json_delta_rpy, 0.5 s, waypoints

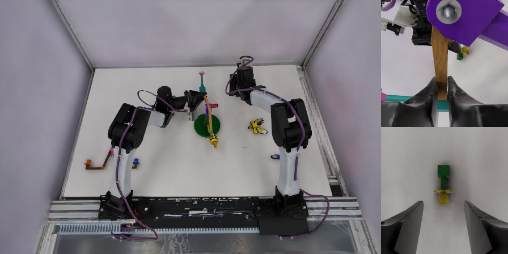R 548 -193 59, 77 -1 -63, -1 -100 0, 56. L 463 -23 128, 15 -99 -1, -46 -6 -89, 12. Camera -150 17 968, 48 2 -88, -1 -100 -3

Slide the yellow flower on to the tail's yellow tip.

{"right": {"position": {"x": 19.3, "y": -0.8, "z": -13.2}, "rotation": {"roll": 0.1, "pitch": -0.4, "yaw": -0.4}, "grip": 0.65}, "left": {"position": {"x": 0.0, "y": -0.2, "z": 0.5}, "rotation": {"roll": -0.1, "pitch": 0.1, "yaw": -0.4}, "grip": 0.00}}
